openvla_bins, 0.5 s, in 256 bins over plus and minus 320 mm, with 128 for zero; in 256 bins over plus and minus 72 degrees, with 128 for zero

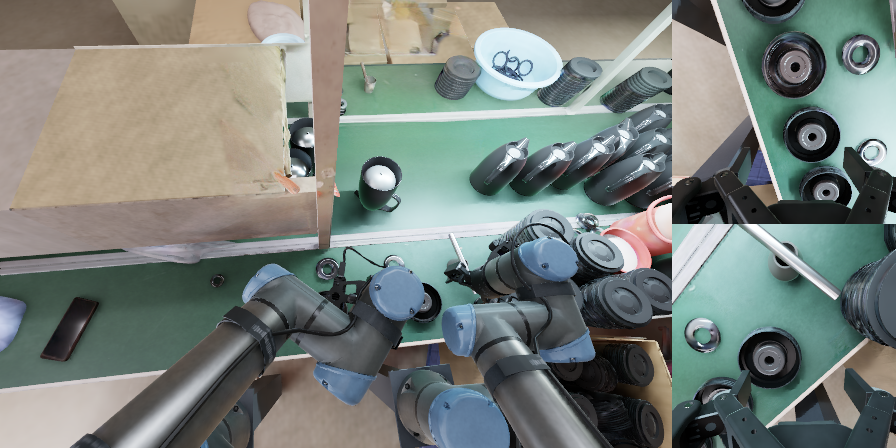R 340 181 734, -6 41 91, 78 59 -22, 87. L 72 218 667, -6 40 92, 16 -90 40, 87. Camera 896, 5 -40 -91

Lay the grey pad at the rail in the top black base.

128 128 128 128 128 128 254 128 128 128 128 128 128 255
